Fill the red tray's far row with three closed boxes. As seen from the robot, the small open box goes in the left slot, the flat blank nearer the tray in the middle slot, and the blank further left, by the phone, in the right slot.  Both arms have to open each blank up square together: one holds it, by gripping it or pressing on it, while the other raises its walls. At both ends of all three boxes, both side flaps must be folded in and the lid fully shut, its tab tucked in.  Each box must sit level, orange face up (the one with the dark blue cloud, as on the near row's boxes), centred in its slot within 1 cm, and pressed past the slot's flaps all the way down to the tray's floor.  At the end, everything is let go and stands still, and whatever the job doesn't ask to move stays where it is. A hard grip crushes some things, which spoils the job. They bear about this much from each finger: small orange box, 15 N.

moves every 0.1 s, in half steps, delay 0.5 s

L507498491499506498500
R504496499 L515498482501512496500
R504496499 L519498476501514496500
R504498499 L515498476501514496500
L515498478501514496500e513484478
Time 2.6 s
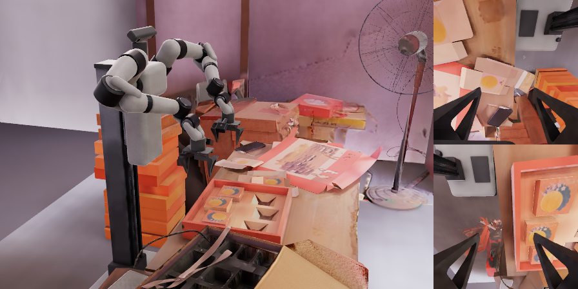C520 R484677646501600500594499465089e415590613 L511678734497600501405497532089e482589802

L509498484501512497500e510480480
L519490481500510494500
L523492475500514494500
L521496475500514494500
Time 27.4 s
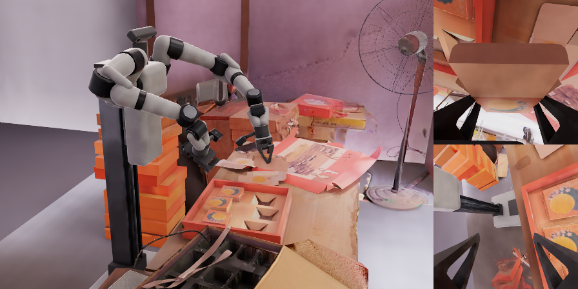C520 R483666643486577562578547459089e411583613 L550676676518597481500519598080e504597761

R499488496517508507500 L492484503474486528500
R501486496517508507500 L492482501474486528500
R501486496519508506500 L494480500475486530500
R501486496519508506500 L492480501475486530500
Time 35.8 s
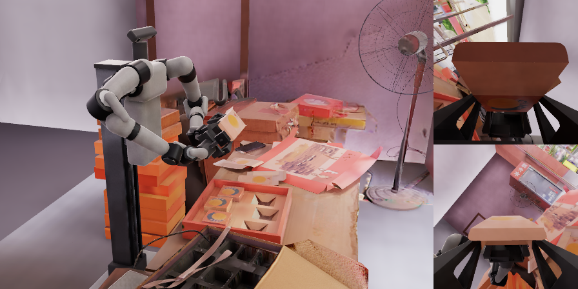C520 R509639662559466573562577485078e409601611 L515637677551447433438423514080e475644789

R500500500500500500493
R500500500500500500493
R500500500500500500493
R500500500500500500493
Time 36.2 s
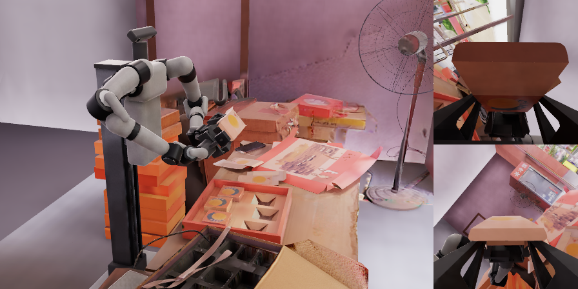C520 R510639662559466573562577485067e409601611 L515637677551447433438423514080e475644789

R500500500500500500493
hold
hold
hold
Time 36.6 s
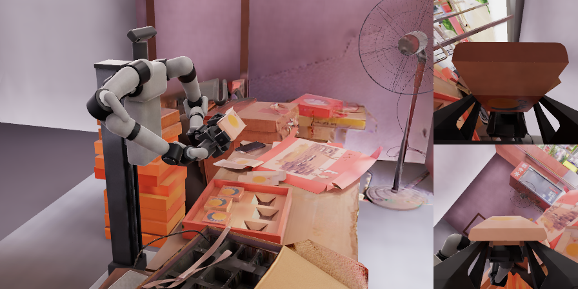C520 R510639662559466573562577485055e409601611 L515637677551447433438423514080e475644789

hold
hold
R505498507
R510496516
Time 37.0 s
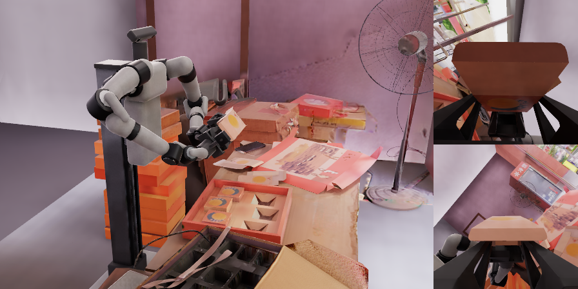C520 R510639662559466573562577485047e409601611 L515637677551447433438422514080e475644789

R512494521
R509492520
R504494511
R503494508
R484506485
R467516461
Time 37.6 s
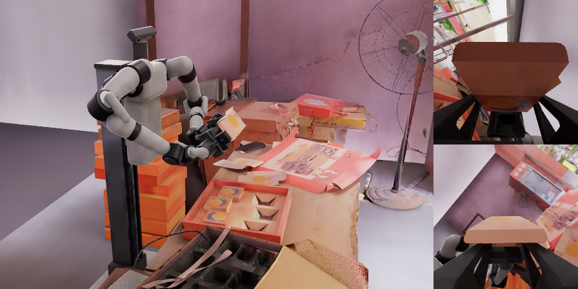C520 R511639663560466573562577485047e410601611 L516637677552447433438423514080e475644789

R466520459
R470526447
R468516441
R471518430
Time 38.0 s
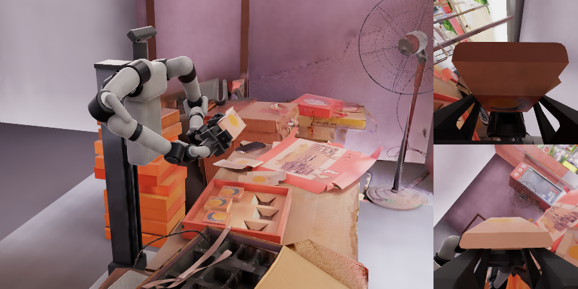C520 R511638664560466573562577485047e410602611 L516637677552447433438423514080e475644789

R497496437
R520474448
R540456469
R551448484
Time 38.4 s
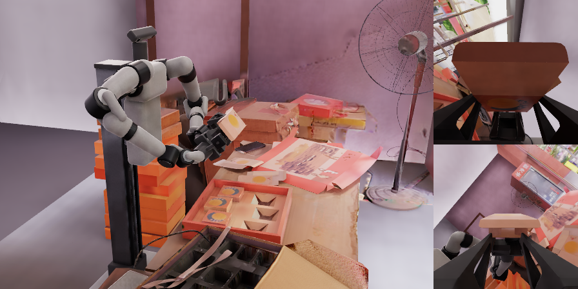C520 R505640657558465573563576486047e408599611 L516637677552447433438423514080e475644789

R543466520
R527486546
R501506557
R484524557
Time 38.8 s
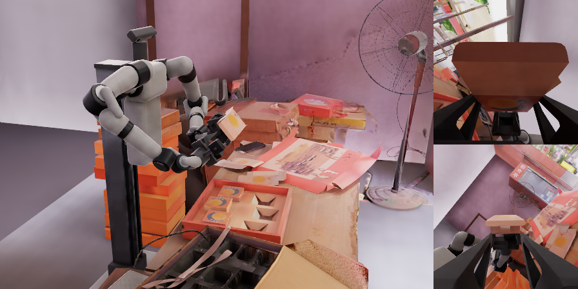C520 R505640646560466573562577486047e407597611 L516637677552447433438423514080e475644789

R479530542
R479530535
R487518524
R493512515
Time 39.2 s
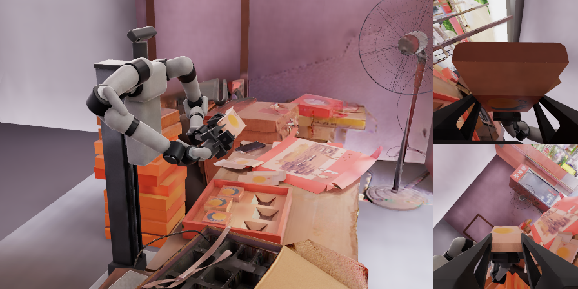C520 R512633650559466573563576485047e409597611 L516637677552447433438423514080e475644789

R495508508
R494508506
R480520497
R466530487
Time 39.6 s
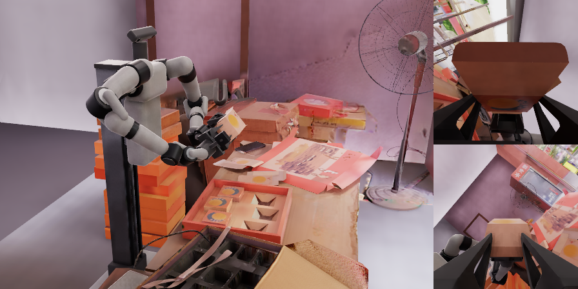C520 R509638658559465573563576486047e409599611 L516637677552447433438423514080e475644789

R454542495
R451544507
R469532526
R486516539
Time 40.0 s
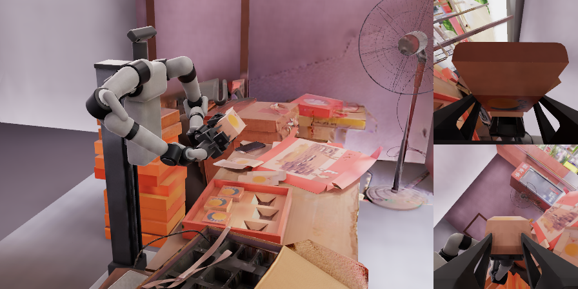C520 R508639659559465573563576485047e408600611 L516637677552447433438423514080e475644789

R509498542
R521490539
R520484520
R518482502
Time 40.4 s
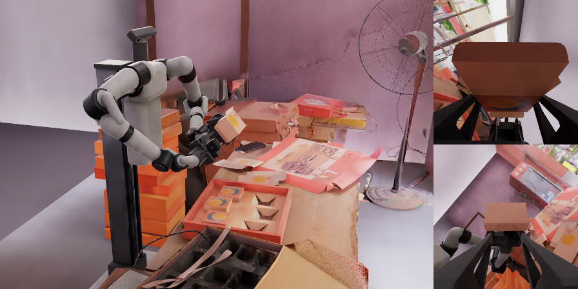C520 R501646660559466573563577485047e406600611 L516637677552447433438423514080e475644789

R518482491
R522480490
R520484491
R520486491
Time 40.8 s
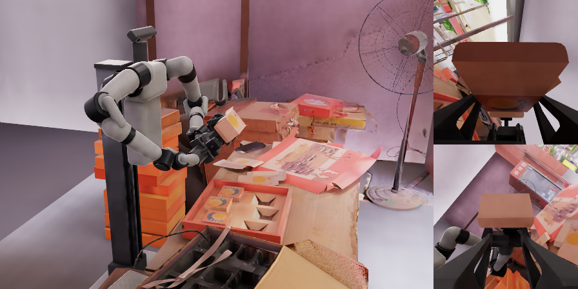C520 R502646667560466573562577485047e407603611 L516637677552447433438423514080e475644789

R515492495
R509494497
R498504501
R487514505
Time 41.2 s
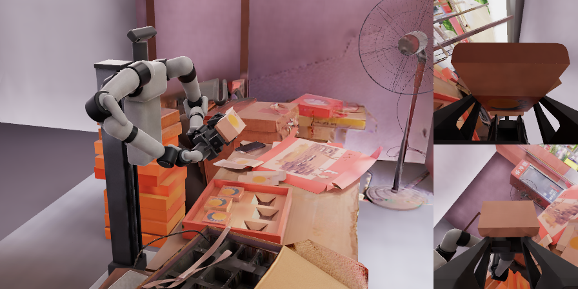C520 R505643667559466573562577486047e408602611 L516637677552447433438423514080e475644789

R475522484
R464526466
R475514441
R488502426
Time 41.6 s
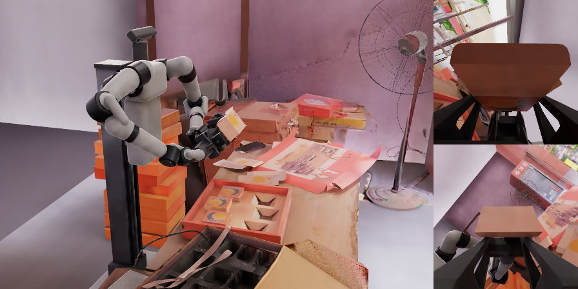C520 R506642666559466573562577486047e409602611 L516637677552447433438423514080e475644789

R496494448
R516478462
R530464466
R538460482
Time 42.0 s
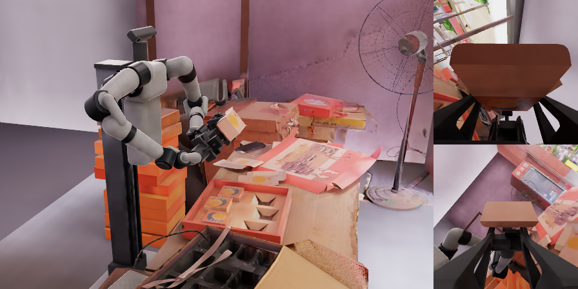C520 R502644663558465573563576486047e407601611 L516637677552447433438423514080e475644789

R536468512
R526484535
R517490541
R509494526
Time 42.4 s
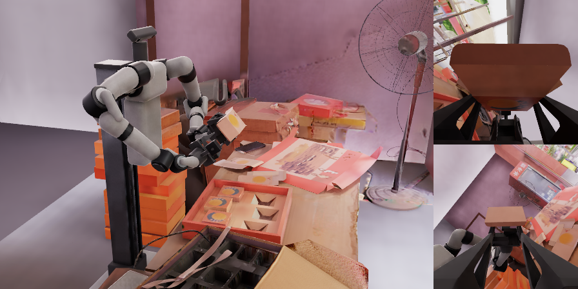C520 R503643653560467573561578486047e406598611 L516637677552447433438423514080e475644789

R506500523
R503502526
R501500527
R504500522
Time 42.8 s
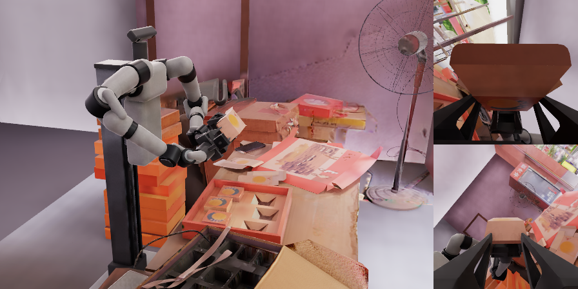C520 R508639654559466573562577485047e408598611 L516637677552447433438423514080e475644789

R504502518
R502500518
R502500512
R502500512
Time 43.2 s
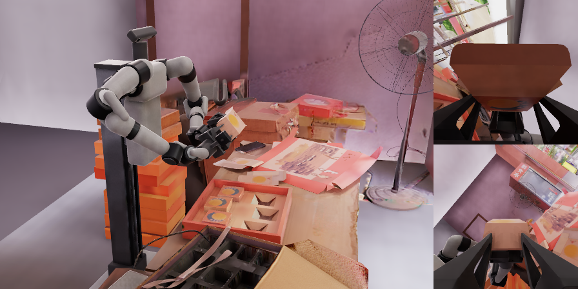C520 R510638660559466573562577485047e409600611 L516637677552447433438423514080e475644789

R503500514
R504500516
R502500512
R501500508
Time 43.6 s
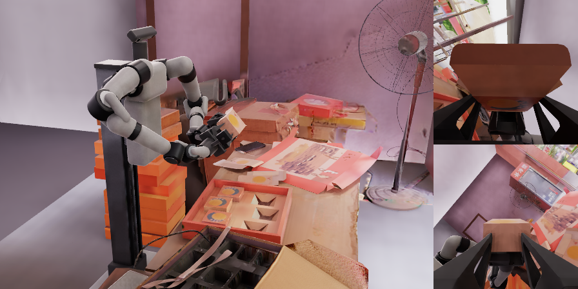C520 R511637663559466573562577485047e410601611 L516637677552447433438423514080e475644789

R501500508
R501500508
R501500508
R498498507
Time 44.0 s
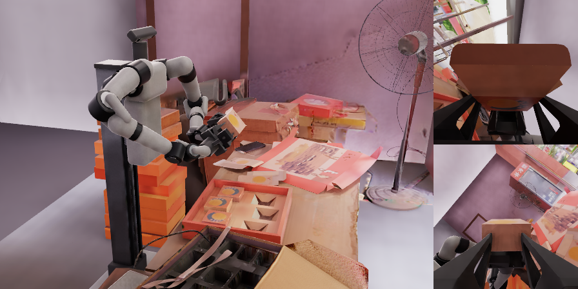C520 R512637664559466573562577485047e410602611 L516637677552447433438423514080e475644789

R498498507
R498498507
R498498505
R498498505
R498498505
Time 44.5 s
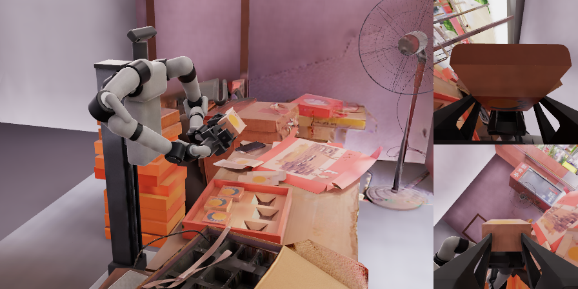C520 R512638664560466572562577485047e410602611 L516637677552447433439422514080e475644789

R498498505
R498498505
R498498505
R498498505
R498498505
R487502481500498500510
R477508459500498500510
R471516460511510494517
R474528465520524491512
R469538490529526492517
R470534500529524492512
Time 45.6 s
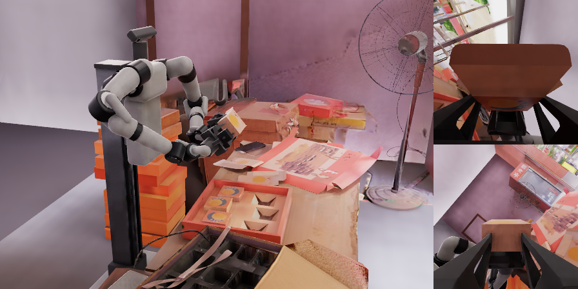C520 R512637664560466572562577485049e410602611 L516637677552447433438422514080e475644789

R477528508528524488517
R481528513528526488512
R484528521530524489506
R488524521526522491500
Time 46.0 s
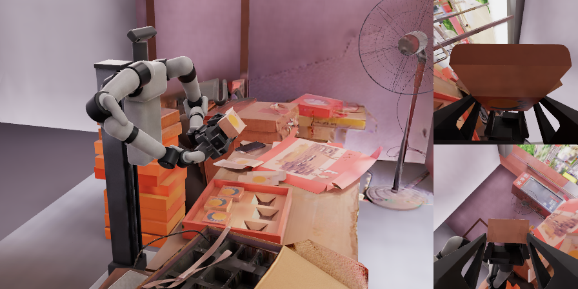C520 R507640660563456564566574486070e408604611 L516637677552447433439422514080e475644789

R494516513516516492500
R499508509514514493500
R503504508514514493500
R503504508515512495500
